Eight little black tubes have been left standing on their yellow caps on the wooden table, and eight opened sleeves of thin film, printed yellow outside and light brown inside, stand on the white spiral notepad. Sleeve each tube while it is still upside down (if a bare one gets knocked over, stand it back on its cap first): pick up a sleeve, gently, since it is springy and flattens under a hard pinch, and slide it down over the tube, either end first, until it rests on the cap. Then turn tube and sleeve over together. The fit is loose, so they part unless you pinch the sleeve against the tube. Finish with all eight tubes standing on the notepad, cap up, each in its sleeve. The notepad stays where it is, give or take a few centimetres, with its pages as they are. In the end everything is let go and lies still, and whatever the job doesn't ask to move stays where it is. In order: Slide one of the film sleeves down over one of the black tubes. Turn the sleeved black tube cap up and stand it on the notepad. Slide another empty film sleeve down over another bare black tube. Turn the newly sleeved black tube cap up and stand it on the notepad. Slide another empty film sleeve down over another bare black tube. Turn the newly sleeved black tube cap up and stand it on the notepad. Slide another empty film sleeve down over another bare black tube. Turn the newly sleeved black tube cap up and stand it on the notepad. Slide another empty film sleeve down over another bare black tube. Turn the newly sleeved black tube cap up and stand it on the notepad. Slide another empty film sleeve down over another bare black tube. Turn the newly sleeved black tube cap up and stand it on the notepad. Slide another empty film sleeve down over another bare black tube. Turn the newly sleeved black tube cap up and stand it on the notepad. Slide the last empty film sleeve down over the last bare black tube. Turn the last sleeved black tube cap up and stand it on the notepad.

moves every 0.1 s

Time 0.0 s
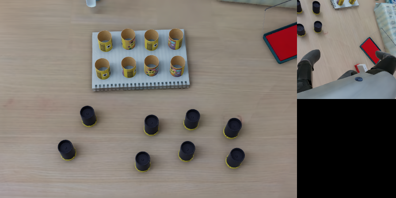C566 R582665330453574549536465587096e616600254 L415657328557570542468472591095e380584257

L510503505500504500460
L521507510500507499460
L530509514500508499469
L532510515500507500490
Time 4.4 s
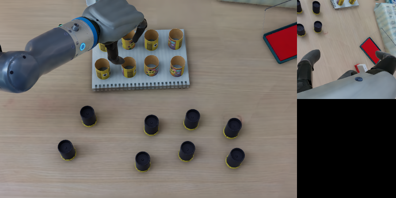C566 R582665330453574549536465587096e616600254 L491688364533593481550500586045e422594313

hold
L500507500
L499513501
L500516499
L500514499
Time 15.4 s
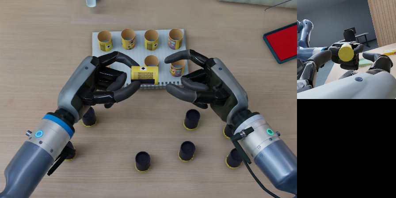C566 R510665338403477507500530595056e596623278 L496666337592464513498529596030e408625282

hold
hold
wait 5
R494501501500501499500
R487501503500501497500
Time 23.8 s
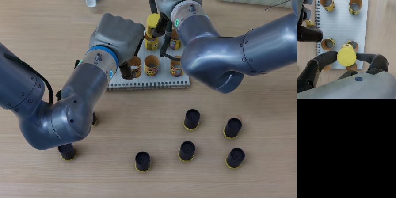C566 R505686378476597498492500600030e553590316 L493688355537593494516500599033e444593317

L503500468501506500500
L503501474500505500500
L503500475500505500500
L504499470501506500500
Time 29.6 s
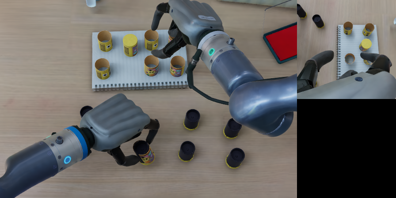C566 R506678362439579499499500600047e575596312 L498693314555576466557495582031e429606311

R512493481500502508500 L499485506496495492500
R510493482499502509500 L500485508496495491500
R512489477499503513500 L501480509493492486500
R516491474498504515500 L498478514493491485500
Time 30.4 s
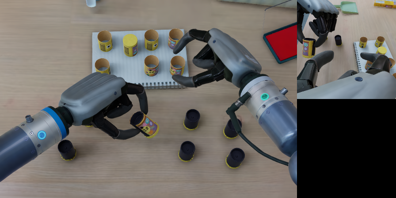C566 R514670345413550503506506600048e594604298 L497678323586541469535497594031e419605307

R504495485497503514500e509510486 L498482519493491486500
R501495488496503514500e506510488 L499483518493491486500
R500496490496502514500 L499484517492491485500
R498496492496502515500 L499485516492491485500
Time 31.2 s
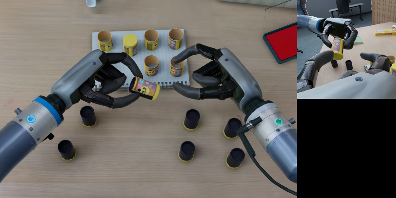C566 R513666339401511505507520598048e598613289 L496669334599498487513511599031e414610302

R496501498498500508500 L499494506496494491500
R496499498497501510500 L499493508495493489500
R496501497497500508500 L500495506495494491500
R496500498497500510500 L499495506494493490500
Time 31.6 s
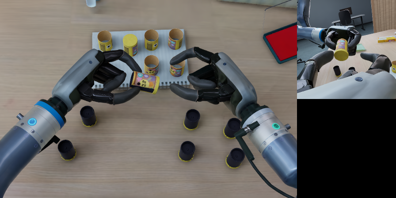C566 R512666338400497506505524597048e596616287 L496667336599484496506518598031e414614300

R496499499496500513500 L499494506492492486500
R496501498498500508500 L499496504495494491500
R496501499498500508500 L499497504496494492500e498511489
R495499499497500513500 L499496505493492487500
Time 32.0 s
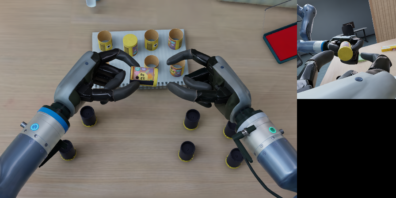C566 R510665338402481507501529596048e595619286 L496666337595469508500526596030e414618296

R496501499498499508500 L500498502495495491500
R498501499 L500499501499498498500
hold
hold
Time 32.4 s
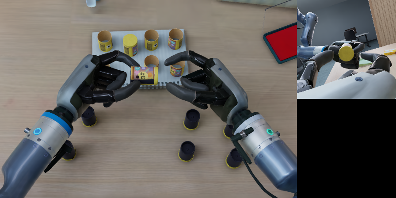C566 R510665338403477507499530595048e593621286 L496666337593465511499529596030e414620294

hold
hold
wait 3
R493501501500501499500
R487501501500503498500
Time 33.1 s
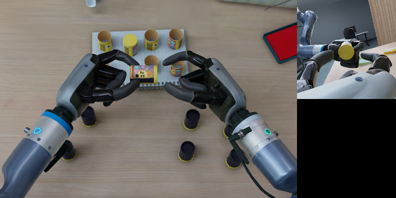C566 R508666338402479507501530595048e593621286 L496665337593465512499529596030e414620294

R483499501
R483499501
R488499501
R493500501
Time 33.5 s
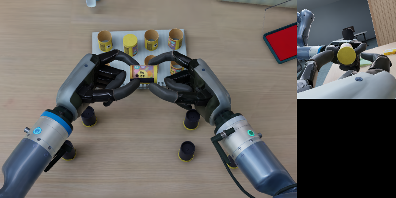C566 R502665338403479509502530595048e590624286 L496665337593465512499529596030e414620294

R498500501500500500474
R499500501500500500474
R500500501500500500488
hold
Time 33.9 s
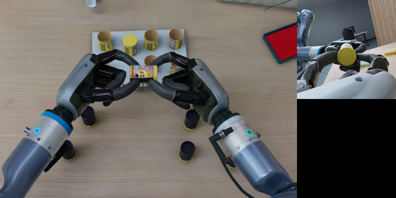C566 R502665338403479508501530595030e589624286 L496665337593465512499529596030e414620294

L500500499500500499525
L500500499500500499525
L500500499500500500514
L500500499500500500505
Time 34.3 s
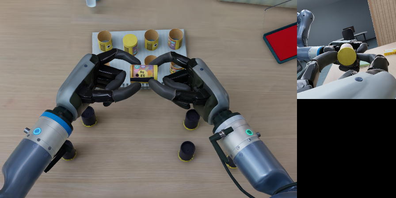C566 R502665338403479508502530595030e589624286 L496665337593465512499529596044e414620294

R507500500 L497500500
R514500500 L494501500
R509510510503498492500 L489510509504502507500
R499519520506496484500 L486519517508504514500
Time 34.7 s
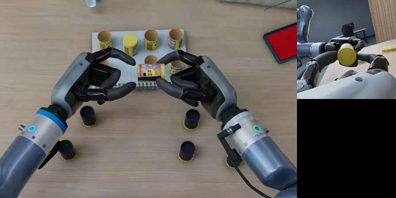C566 R505668341401486506502528596030e590622287 L492668340595470509498525597044e414619295

R494519523506496482500 L484523522509505516500
R494517521506496484500 L486524521507505515500
R496511515504497490500 L490517515505504511500
R497512515504497488500 L490517515505504511500
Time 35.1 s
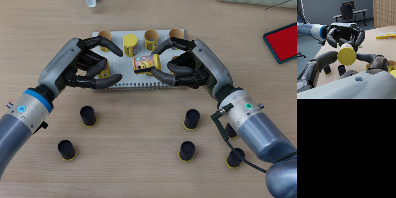C566 R503674348400504501502521598030e587620293 L487675347599486503500516599044e414617297

R495515516506496484500 L488522519507506514500
R497509512504497490500 L491515514505504510500
R497508510504497490500 L493514511505504511500
R497511512506495485500 L491519514506506514500
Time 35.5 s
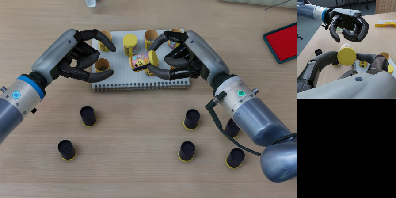C566 R502679353403522497501514599030e584617297 L483681353600502496504508600044e416617299

R496510514507494483500 L489520517507506517500
R497509512508494483500 L491519514507507517500
R497507510507494484500 L493516511506507517500
R498507509507493483500 L494515509506506518500
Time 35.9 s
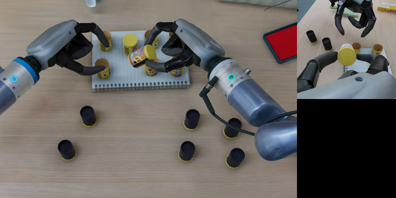C566 R501683358412546493494504600030e581613302 L478689360596527489512499599044e419616301

R498506507507492483500 L496513506505506517500
R497506506507492484500 L496511506504505517500
R497505505506491484500 L497510505504505518500
R498505504506491483500 L498508504504505517500
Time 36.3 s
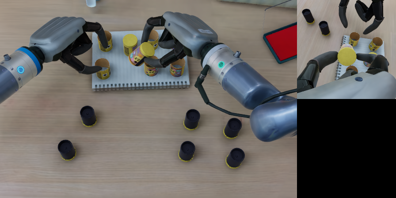C566 R500685361427567489482496598030e577607307 L477693362584552485521495598044e420610306

R499503504506491483500 L499507502503505517500
R498503502505491484500 L499507501503504518500
R498503503505490484500 L500506501503503518500e504482509
R499504502504490484500 L500505502503503517500e506484508
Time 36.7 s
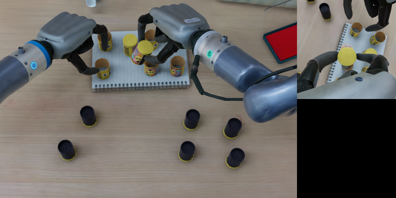C566 R499687363449585487466494594030e571598312 L476696363563576484530496595044e423601311

R499504503504490483500 L501504501503503516500
R499503503504491483500 L501505501503502517500
R498503502504491483500 L502506500503501517500
R498504502504491483500 L502505500503501517500
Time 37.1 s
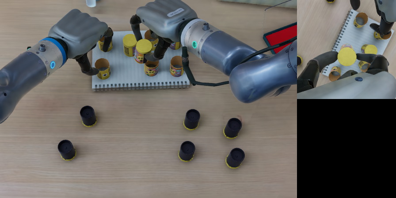C566 R499688364474596488453498588030e564591316 L476698364540591487534499594044e429596314

R499502501502494490500 L502503499501501509500
R500500500500498497500
R502501500
hold
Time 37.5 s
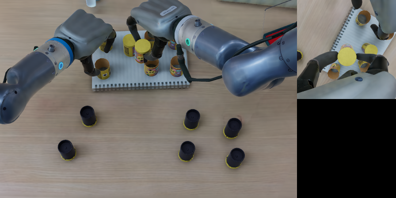C566 R499688365479597488450500587030e561588316 L477699364536592487535500594044e432595315

hold
L500506500
L500511501
L500514499
L500514499
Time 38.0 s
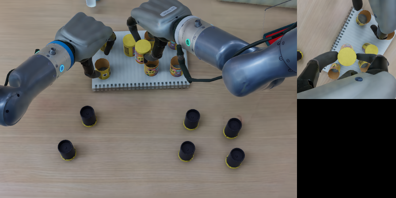C566 R499688365479597488450500587030e560588316 L476703364536592487534500594044e433599314

L500510499
L501506498
L501503499500500500482
L501502499500500500482
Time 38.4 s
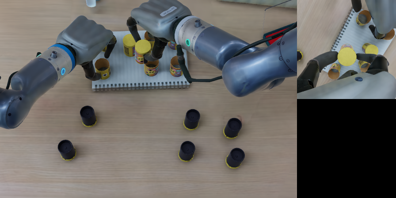C566 R499688364479597488450500587030e560588316 L476705364536592487535500594042e433601314

L500501499500500500491
hold
L500496500
L500492500
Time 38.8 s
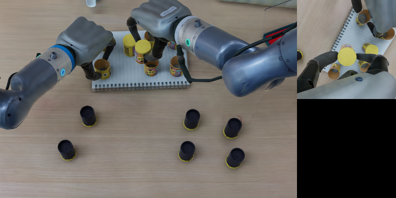C566 R499688364479597488450500587030e560588316 L476704363536592486535500594032e433600314

L500478501
L501466501
L502473504
L500477496
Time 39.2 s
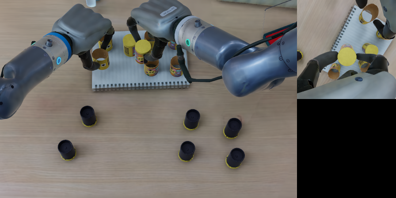C566 R499688364479597488450500587030e560588316 L476695364536593487535500594032e432591316

L498475486
L496480480501501500500
L493492474
L492501470
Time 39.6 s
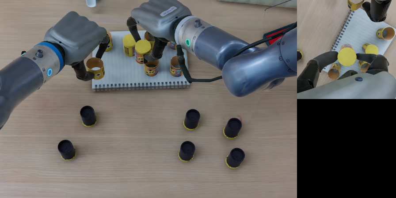C566 R499688364479597488450500587030e560588316 L474689354535593487536500593032e428586316

L493500475500501500500
L495500480
L496500481500502500500e488506496
L497500484e489506496
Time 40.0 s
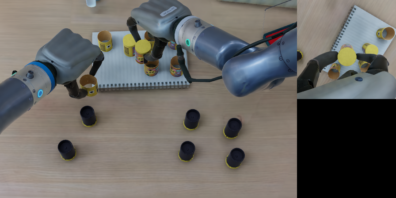C566 R499688365479597488450500587030e560588316 L472689345534593486537501593032e425588315

L498500486
R497501500 L498500489501501499500
R493502500 L498502488
R491503500 L498503491500501500500
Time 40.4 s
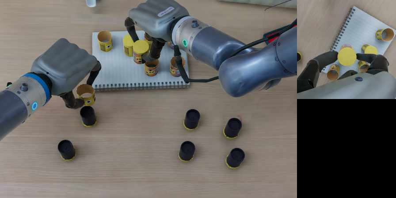C566 R497689365480597488450500587030e559589317 L470690341535593486538500592032e422590313

R491503500 L499503492
R493502500 L499503494500502500500
R493501500 L500503494
R494501500 L500504495
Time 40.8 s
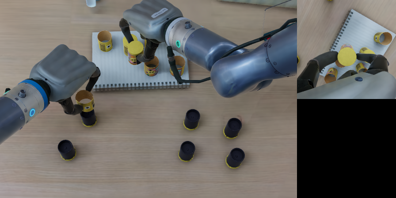C566 R495690365480597488450500587030e557590317 L470691339534593485540500592032e422591313

R493502499 L500504496500501500500
R494502499 L499504498
R493501500 L500505498500502500500
R494501500 L500506498
